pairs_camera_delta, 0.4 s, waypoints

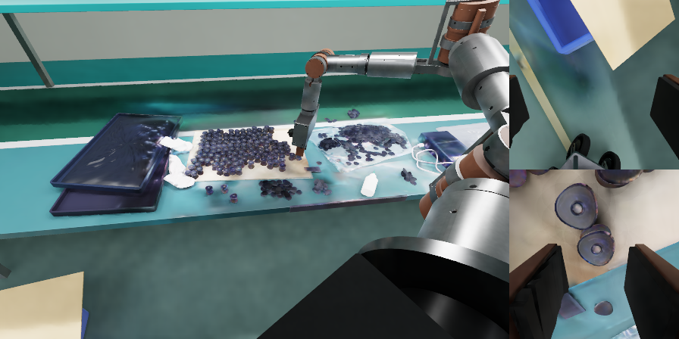R 165 -72 857, -1 73 68, 40 -63 67, 31. L -661 414 456, -16 58 80, 24 -76 60, 72. Base. Head -35 43. Camera 582, 0 -73 -68

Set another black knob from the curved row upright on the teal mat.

R: position x=+4 y=+12 z=+10 grip=-1 | L: position x=+0 y=+0 z=+0 | base forward=+0 left=+0 turn_left=+0.0 | head pan=+0.2 tilt=+0.0
